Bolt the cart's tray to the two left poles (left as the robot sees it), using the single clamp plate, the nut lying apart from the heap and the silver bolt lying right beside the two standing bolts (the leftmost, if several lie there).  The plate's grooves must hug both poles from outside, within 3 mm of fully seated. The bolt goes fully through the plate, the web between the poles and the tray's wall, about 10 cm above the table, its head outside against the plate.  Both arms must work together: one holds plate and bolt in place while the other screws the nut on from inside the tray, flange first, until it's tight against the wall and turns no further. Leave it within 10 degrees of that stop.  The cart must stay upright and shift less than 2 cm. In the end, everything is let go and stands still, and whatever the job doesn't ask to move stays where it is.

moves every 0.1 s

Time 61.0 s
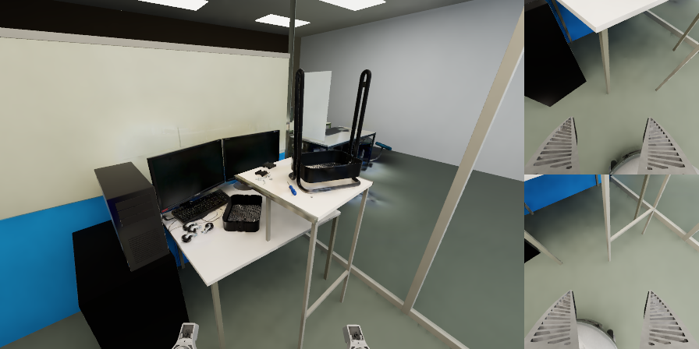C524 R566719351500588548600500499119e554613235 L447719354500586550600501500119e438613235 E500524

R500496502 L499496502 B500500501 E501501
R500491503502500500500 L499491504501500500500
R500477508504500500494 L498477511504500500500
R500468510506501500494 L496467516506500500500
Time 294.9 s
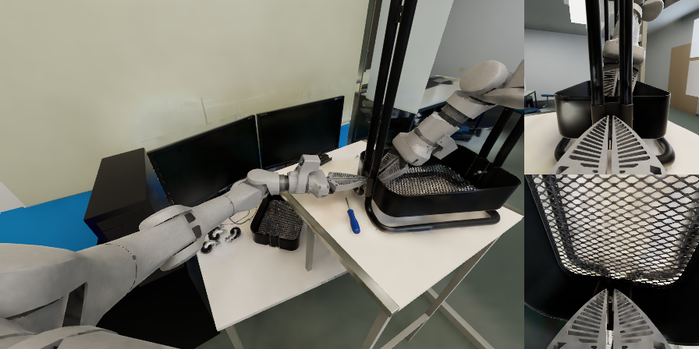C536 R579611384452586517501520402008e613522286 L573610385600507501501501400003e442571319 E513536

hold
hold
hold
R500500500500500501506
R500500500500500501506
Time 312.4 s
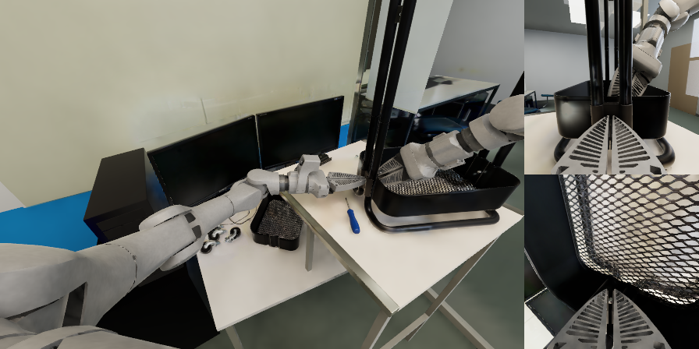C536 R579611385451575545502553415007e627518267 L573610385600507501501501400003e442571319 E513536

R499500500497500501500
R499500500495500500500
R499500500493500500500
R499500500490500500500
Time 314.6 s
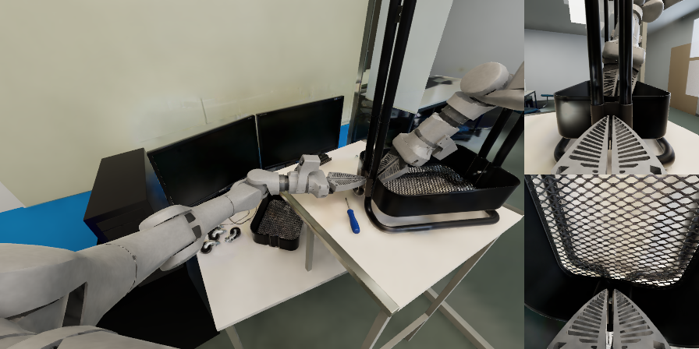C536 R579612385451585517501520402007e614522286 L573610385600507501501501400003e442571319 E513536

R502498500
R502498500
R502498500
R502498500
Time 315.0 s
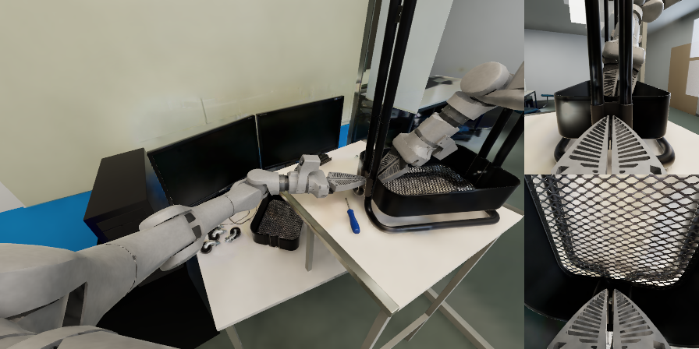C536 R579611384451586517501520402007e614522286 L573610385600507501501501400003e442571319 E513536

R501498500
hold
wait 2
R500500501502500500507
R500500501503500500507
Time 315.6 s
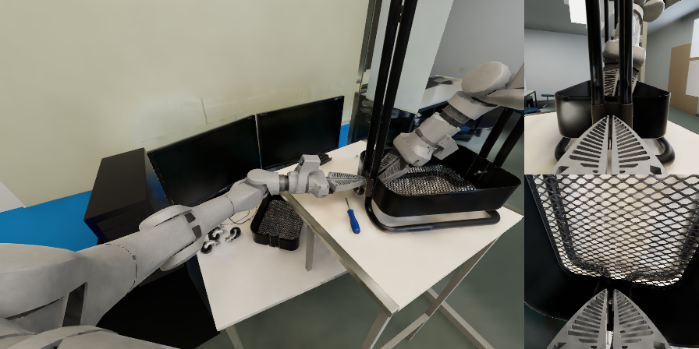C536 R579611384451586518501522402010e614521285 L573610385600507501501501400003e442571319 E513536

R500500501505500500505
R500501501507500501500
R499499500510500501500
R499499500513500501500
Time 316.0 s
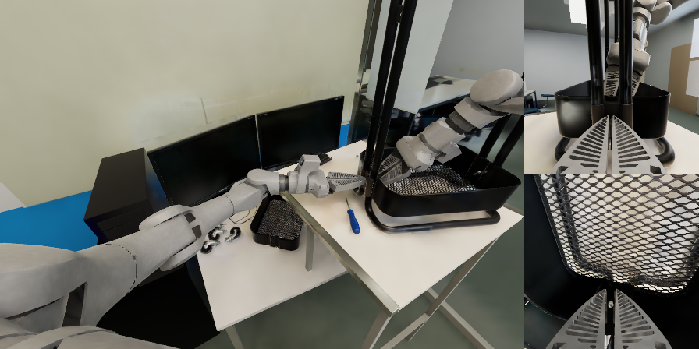C536 R580612385452583528501533405012e619517279 L573610385600507501501501400003e442571319 E513536

R497497500516499501500
R497496501517499501500
R495495500517500502500
R495496500517500502500
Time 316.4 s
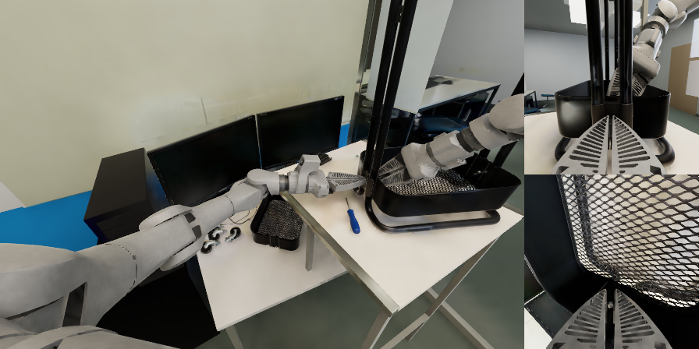C536 R580612385452574547502554416012e625514268 L573610385600507501501501400003e442571319 E513536

R496496499515500502500
R497497500514500502500e514517474
R498498500510500501500e512520478
R499501499507501502500
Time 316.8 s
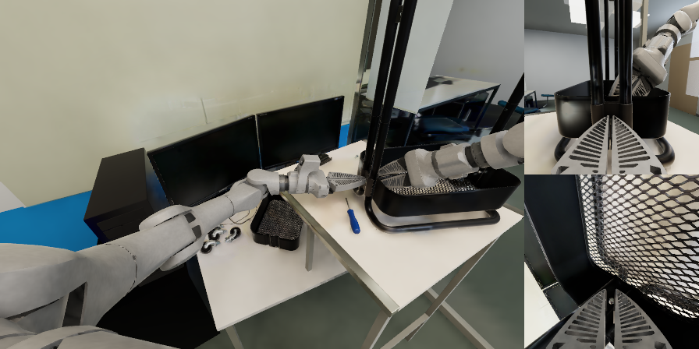C536 R579610385451564559502568427012e630518260 L573610385600507501501501400003e442571319 E513536

R498502499504501501500
R498502499
R498502499500500500494
R498501499500500500494
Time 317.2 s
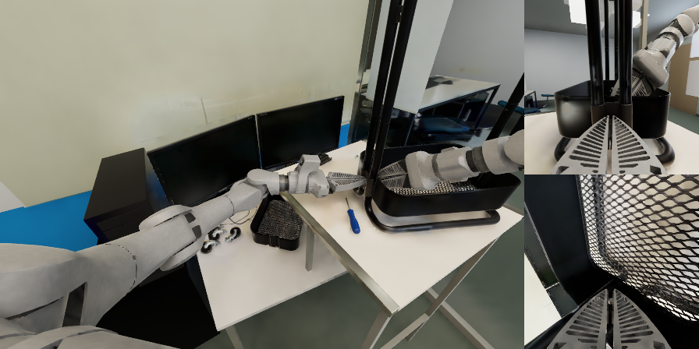C536 R579611385451563560501569428005e630519258 L573610385600507501501501400003e442571319 E513536

R498500500499500500500e501506499
R497500500497500500500e500505501
R497501499493500501500
R497500499490500500500
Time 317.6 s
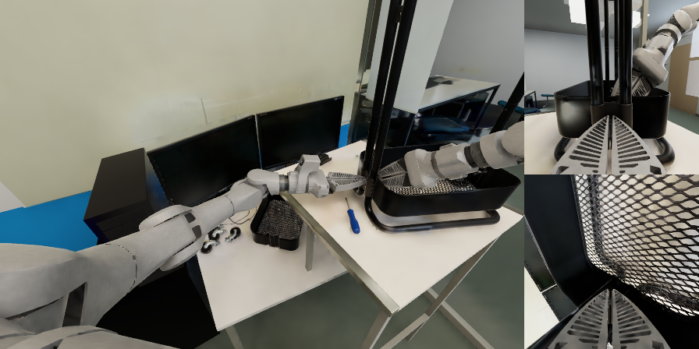C536 R579611384451567556500564423003e630519260 L573610385600507501501501400003e442571319 E513536

R497500500488499500500
R497500500486499500500
R497501500486499500500
R497501500486499499500
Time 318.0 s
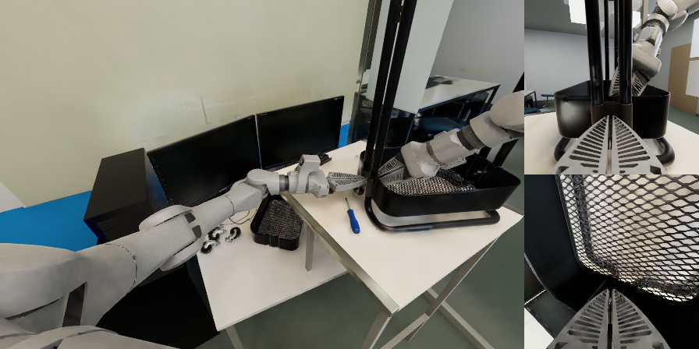C536 R579611384451577542501548412003e626518268 L573610385600507501501501400003e442571319 E513536

R497501500486499499500
R497501500486500500500
R497501501487500500500
R497502501488500500500
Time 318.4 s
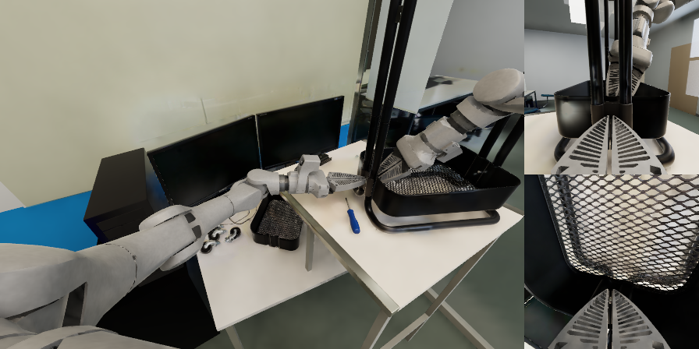C536 R579611384452584526501530405003e620519278 L573610385600507501501501400003e442571319 E513536

R497502501491500500500
R497502501493500500500
R497502500496500501500
R497502500
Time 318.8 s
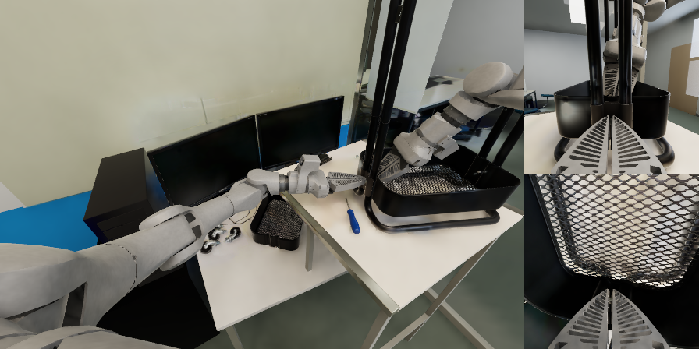C536 R579611385452585520501523403003e616522284 L573610385600507501501501400003e442571319 E513536

R497501499
R497500499
R497500499
R498500499
R498500499
R498500499
R498500500
R499500500500500500508
R500501500500500500508
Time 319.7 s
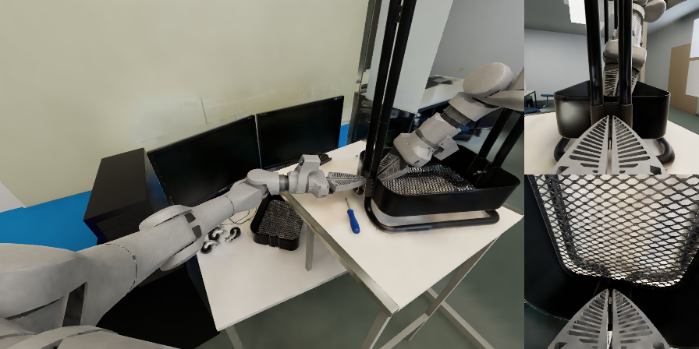C536 R579611385451585520501523403006e616523284 L573610385600507501501501400003e442571319 E513536

R501500500500500500506
R501500500503500500500
R501501501506500500500
R501499500510499500500
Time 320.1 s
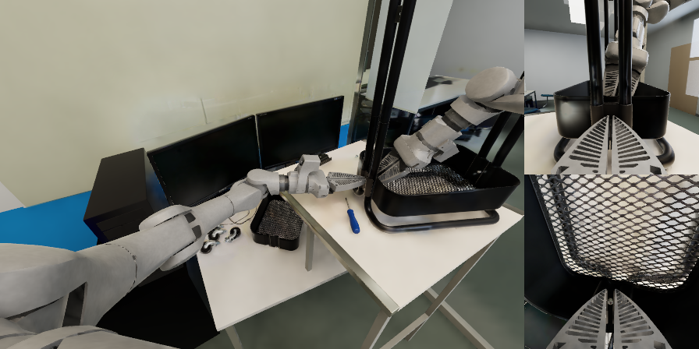C536 R579612385451584525501529404009e618521280 L573610385600507501501501400003e442571319 E513536

R502499500513499500500e516482477
R502497500515500501500e517483473
R500493502517499500500
R499494501517500501500
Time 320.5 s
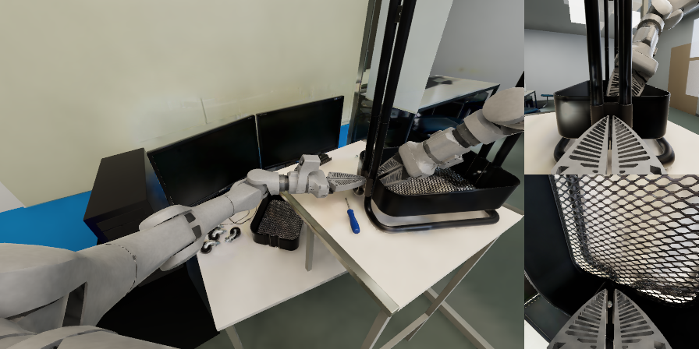C536 R579612385451577542501549413010e625516270 L573610385600507501501501400003e442571319 E513536

R499495500517500501500
R500496500516500501500
R501496501514500501500e512513475
R500497501510500501500e509514481
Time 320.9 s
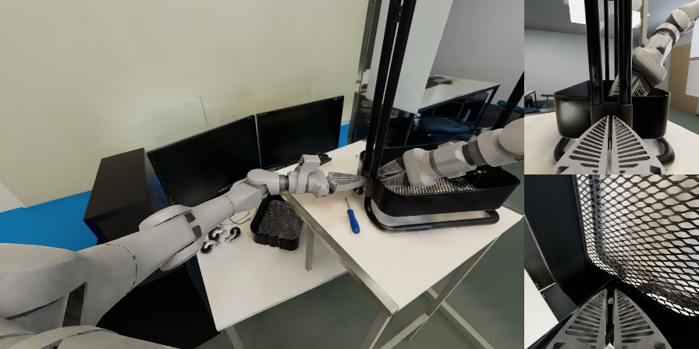C536 R579611385450566557502566425010e629518261 L573610385600507501501501400003e442571319 E513536

R501501499507501501500
R501502500503501500500
R500501500
hold
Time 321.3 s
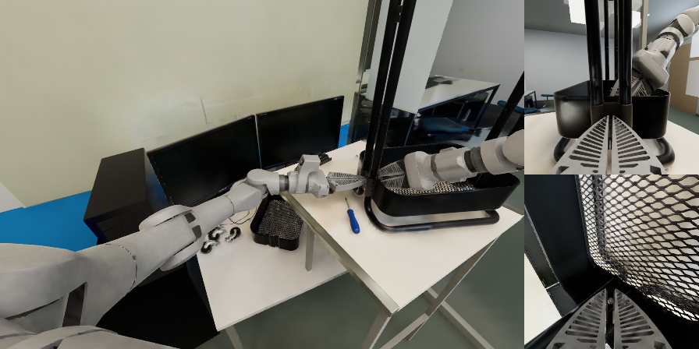C536 R579611385451563560501569428010e630520258 L573610385600507501501501400003e442571319 E513536

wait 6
R500501500 L501500500
R499501499
hold
R499501500 L501500500
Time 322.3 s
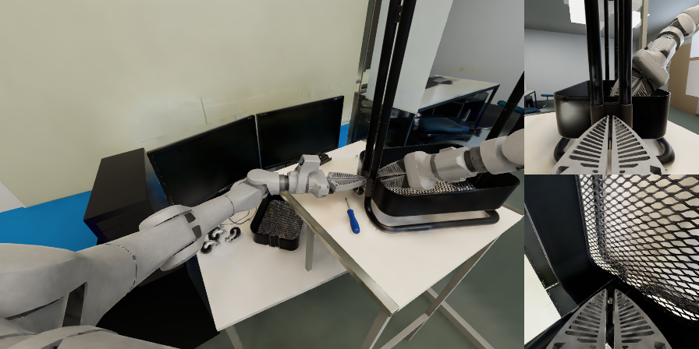C536 R579611385451563560501569428010e630520258 L573610385600507501501501400003e442571319 E513536

R499501500500500500496
hold
hold
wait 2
R499500500499499500500
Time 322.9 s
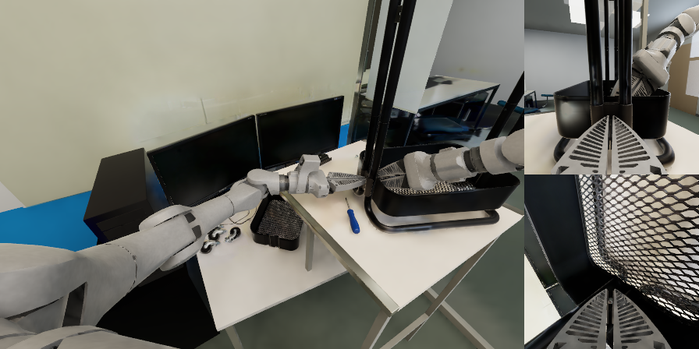C536 R579611385451563560501569428008e630520258 L573610385600507501501501400003e442571319 E513536

R499500500497499500500
R499500499493500500500
R499500499490500500500e496499511
R498500500488499499500e494499516
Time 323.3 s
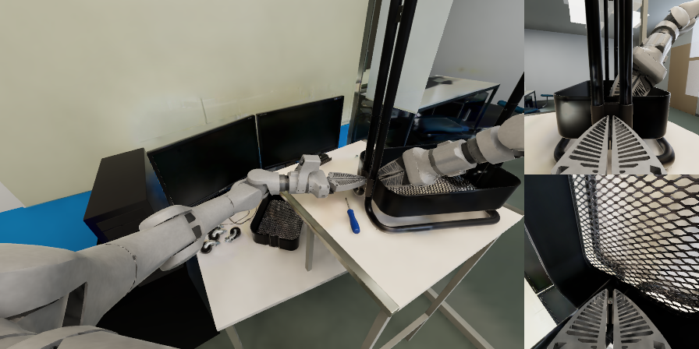C536 R579611384452570553501561420008e629519262 L573610384600507501501501400003e442571319 E513536

R498501500487500500500
R498501500486500500500
R498500501486499500500
R498500501486499500500
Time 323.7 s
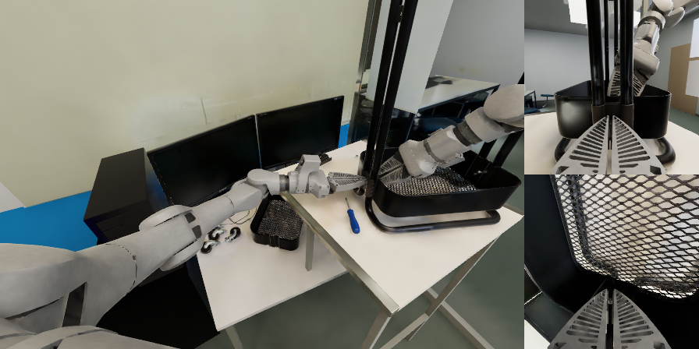C536 R579611384451579537501543410007e624518271 L573610384600507501501501400003e442571319 E513536

R498500501486500500500
R497500502488500500500
R497501502489500500500
R497501503492500500500
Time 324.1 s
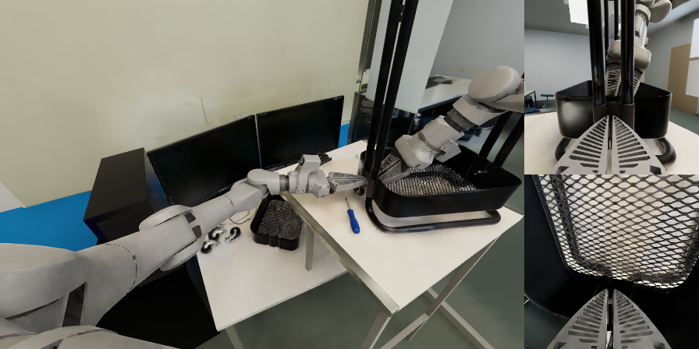C536 R579611384452585523501527404007e619521280 L573610384600507501501501400003e442571319 E513536

R498501503494500500500
R497500502497500501500
R497500502
R498500502
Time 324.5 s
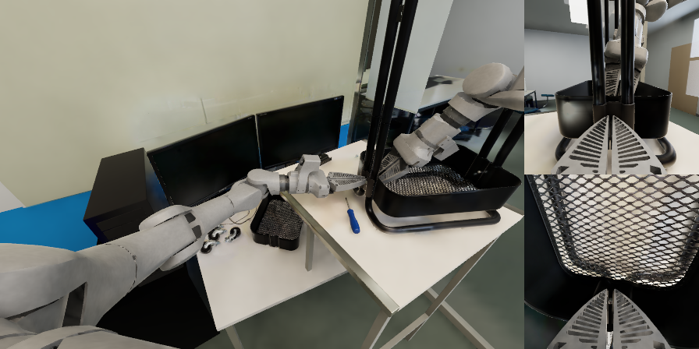C536 R579612384452585519501523403007e616523284 L573610385600507502502501400003e442571319 E513536

R497500502
R497499502
R498499502
R498499502
R497499502
R497499503
R498499504
R497499504
R497499504
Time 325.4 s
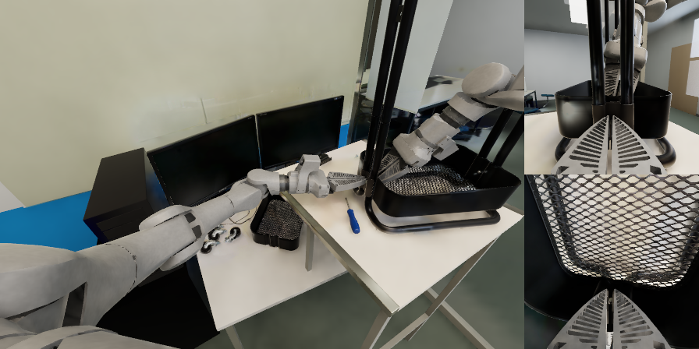C536 R579612384452586519501522403007e616523284 L573610385600507502502501400003e442571319 E513536

R497498503
R498499503e496495504
R499499502500500501505e497494503
R500498502500499499505
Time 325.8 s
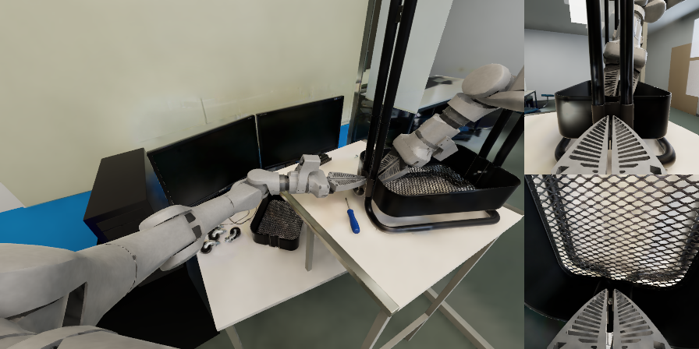C536 R579612384451585519501522402008e615522285 L573610385600507502502501400003e442571319 E513536

hold
R501499501503500500500
R501499500504500501500
R501498500503500501500
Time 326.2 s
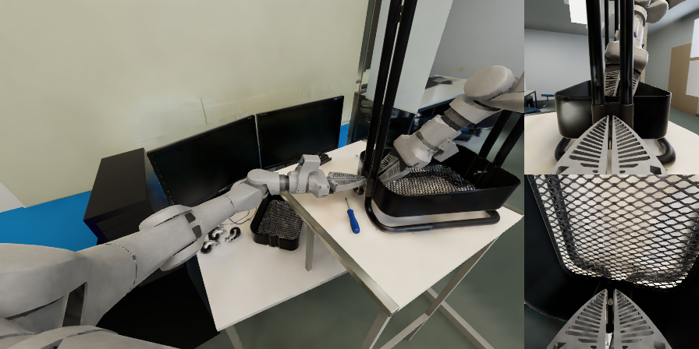C536 R579612384451585521501525403009e617520283 L573610385600507502502501400003e442571319 E513536

R501499500507499500500
R501500499511499500500
R501497499508500501500e510486485
R501496500510500501500e510488484
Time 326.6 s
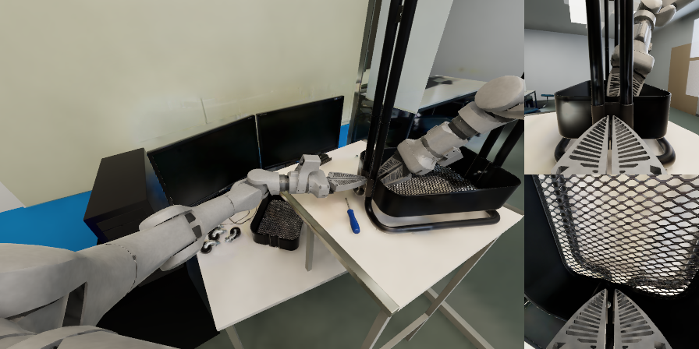C536 R580613384451582531501536407010e621516276 L573610385600507501501501400003e442571319 E513536

R499496503514499500500
R499496501515500501500
R499496501516500501500
R499496501515500501500e516510473
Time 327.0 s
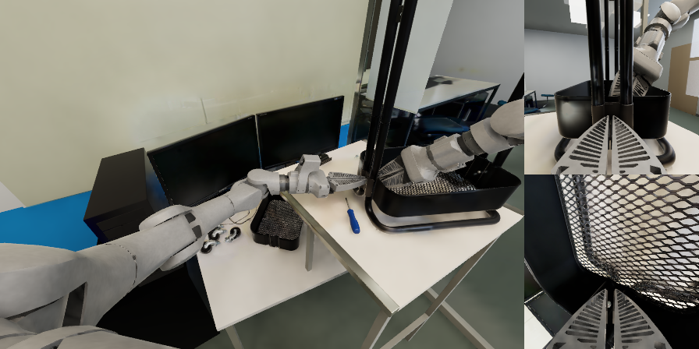C536 R579613384452573548502555417010e626514267 L573610385600507501501501400003e442571319 E513536

R499495502513500501500e515516474
R500497502511501502500
R501500501509501501500
R500500501506501501500
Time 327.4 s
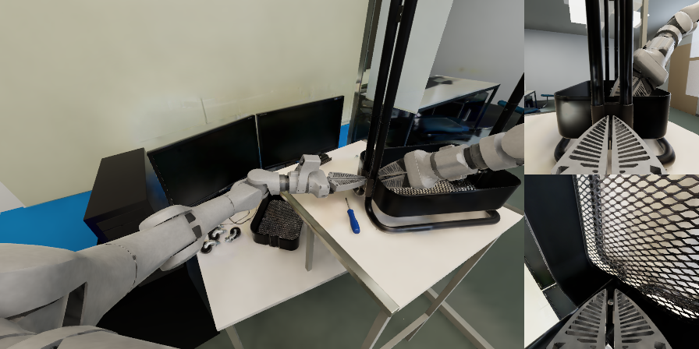C536 R579611385451565558501567426010e630518259 L573610385600507501501501400003e442571319 E513536

R500500501504500500500
R499500501e503509495
Re502509496
hold
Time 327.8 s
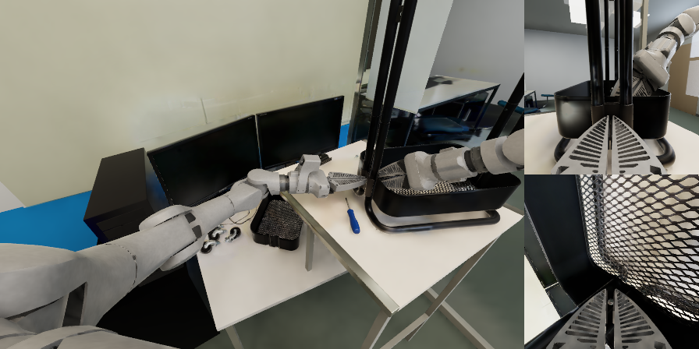C536 R579611385451563560501569428010e630520257 L573610385600507501501501400003e442571319 E513536

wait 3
R499500500
R499500499
hold
hold
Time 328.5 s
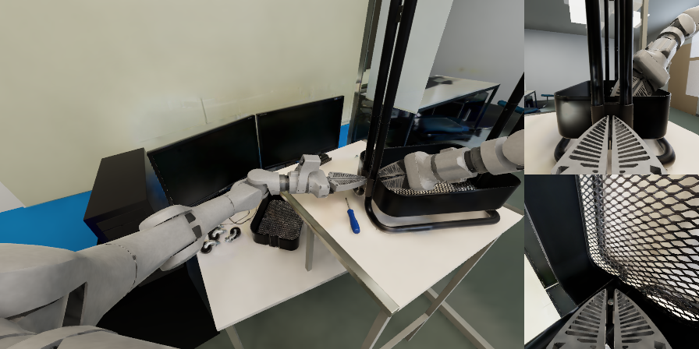C536 R579611385451563560501569428010e631521257 L573610385600507501501501400003e442571319 E513536

R499500499500500500496
hold
hold
hold
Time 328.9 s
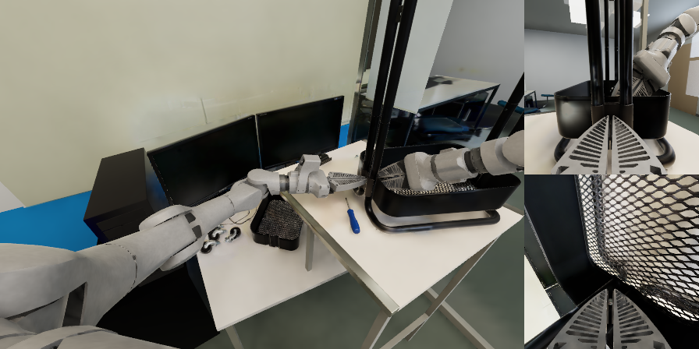C536 R579611385452563560501569428007e631520257 L573610385600507501501501400003e442571319 E513536

hold
R499499500499499500500
R499499500497499500500
R498498501494500500500
R498498501491500500500
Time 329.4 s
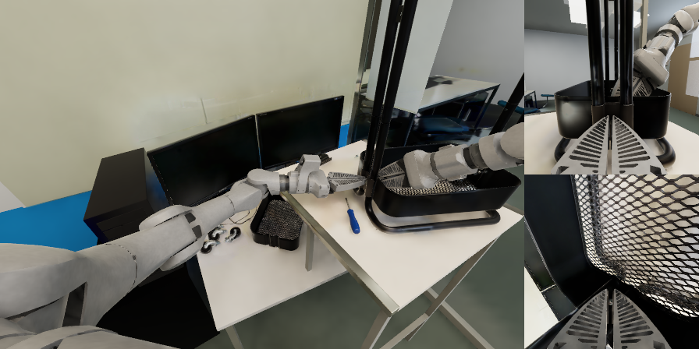C536 R579611384452567556501565424007e630519260 L573610384600507501501501400003e442571319 E513536

R498498502489499500500
R498498502489499500500
R498498502489500500500
R497498502489500500500
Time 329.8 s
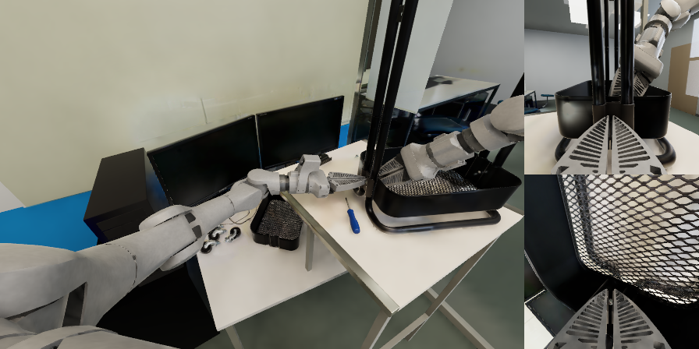C536 R579611384452576544501551414007e626517267 L573610384600507501501501400003e442571319 E513536

R498498503489500500500
R498499503488500500500e488508523
R497499503488500501500e487509524
R497500503489500501500
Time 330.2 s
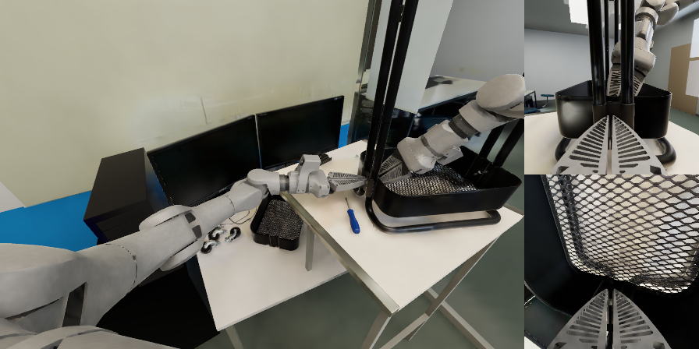C536 R579611384452582530501535406006e622519276 L573610384600507501501501400003e442571319 E513536

R497500503491500500507
R497500502491500501500
R497499502493500501500
R497500502495500501500
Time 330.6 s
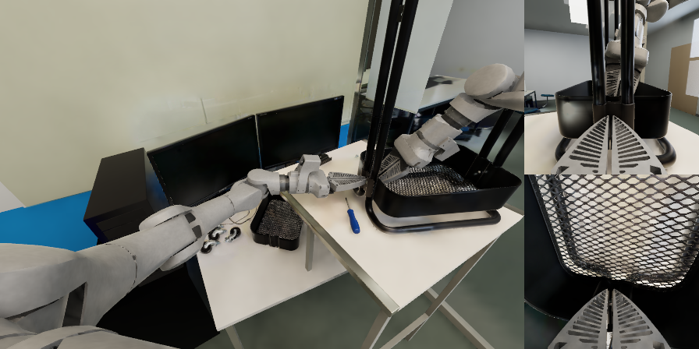C536 R579612384452585520502523403005e617522283 L573610385600507501501501400003e442571319 E513536

R496499502
R496499502e498497502
R497499502e499496501
R497497502
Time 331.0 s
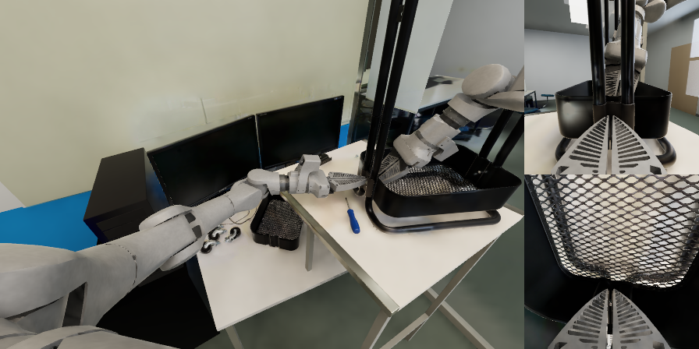C536 R579612384452586518501522402005e615522284 L573610385600507501501501400003e442571319 E513536

R497497502
R497497502
R497497501
R497497501
R497497502
R497497504
R497496504
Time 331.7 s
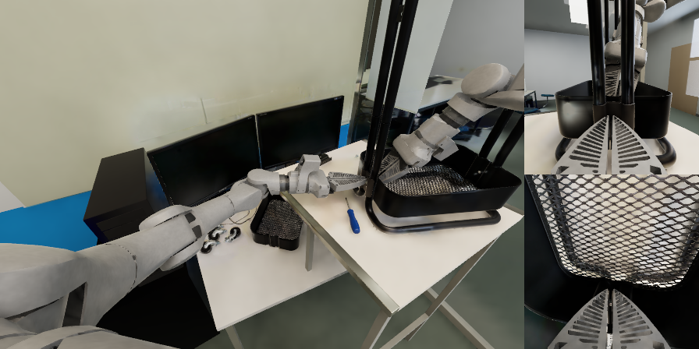C536 R579612384452586518502522402005e615522285 L573610385600507502501501400003e442571319 E513536

R497497505
R497497505
R497497505e498494502
R497497504e498493502
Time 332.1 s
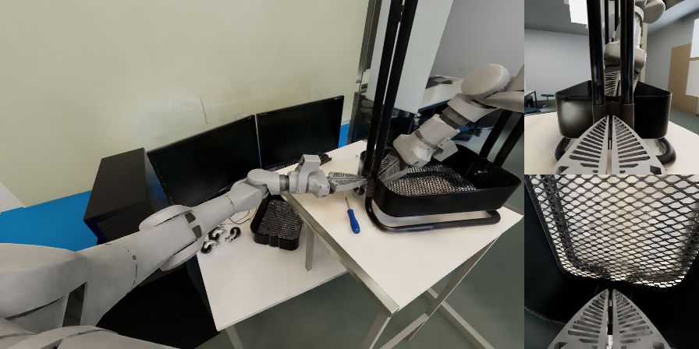C536 R579612384451585518501521402005e614522285 L573610385600507502502501400003e442571319 E513536

R497495504
R498495503501500500514
R499495502501500501507
R499496502
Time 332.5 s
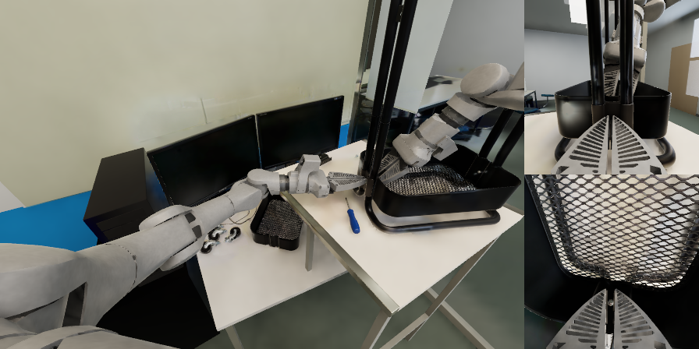C536 R579612384452586518502521402010e614521285 L573610385600507502502501400003e442571319 E513536

R500497502503500501500
R500498502504500501500
R500497501504500501500
R501497501508500500500e510483487
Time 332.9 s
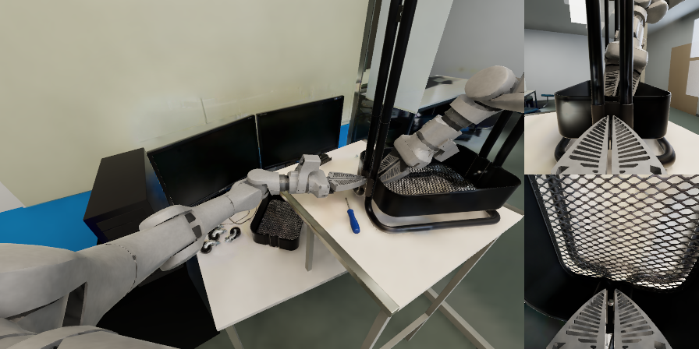C536 R579612384451584523501527404010e616518282 L573610385600507502502501400003e442571319 E513536

R501498500512500500500e515480479
R499495500514500501500
R499495500515500502500
R500496500515500501500
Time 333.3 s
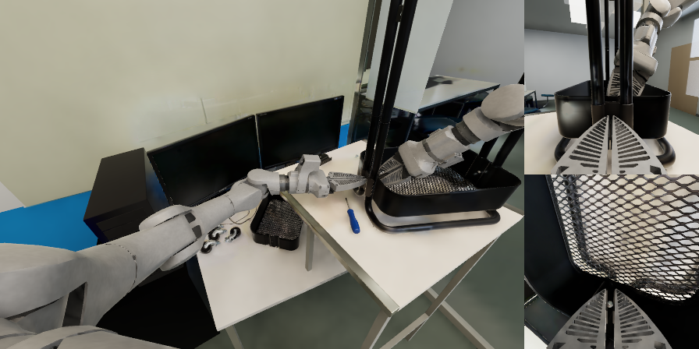C536 R579613384451578539501546411010e622513273 L573610385600507502502501400003e442571319 E513536

R500496500516500501500
R499495501515500501500e518514471
R499496501513500501500e517520472
R501499501511502502500
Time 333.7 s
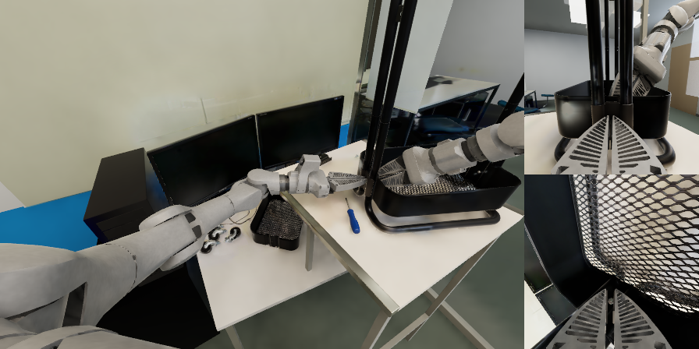C536 R579611385451568554502563423010e628516263 L573610385600507502501501400003e442571319 E513536

R501501500509501502500
R500500500506500501500
R500500500504500500500e505512490
Re504512492
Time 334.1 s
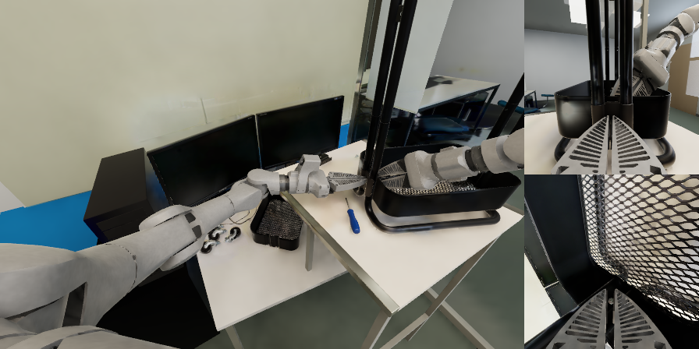C536 R579611385451563560502570428011e630519258 L573610385600507502501501400003e442571319 E513536

R500502500
hold
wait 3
R500501499
R500501498
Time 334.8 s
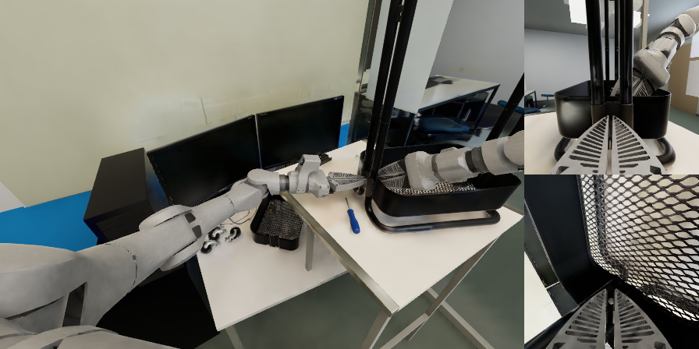C536 R579611385451563561501570429011e631520257 L573610385600507501501501400003e442571319 E513536

R500502499499500500496
hold
hold
hold
hold
